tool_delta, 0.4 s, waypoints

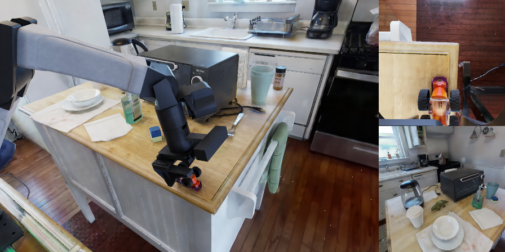R -50 395 389, 21 97 -13, -54 0 -84, 67. Camera 423, -3 54 84, 100 5 0

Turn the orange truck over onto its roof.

R500500500500500500484
